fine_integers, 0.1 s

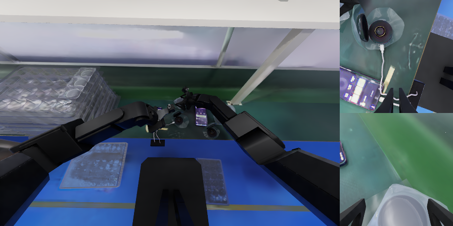R 621 -42 36, 41 72 -56, 87 -49 0, 73. L 406 57 132, 16 -43 -89, -94 -34 -1, 6. Base. Camera 218 26 569, 49 0 -87, 1 -100 1
62098,-4153,3558,-20926,-12205,-11159,7284,40597,5658,13232,23020,-16219,5700,632,0,0,0

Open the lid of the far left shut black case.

61963,-4155,3571,-20736,-12125,-11269,7388,40595,5659,13219,23025,-16223,5700,668,-7,13,3
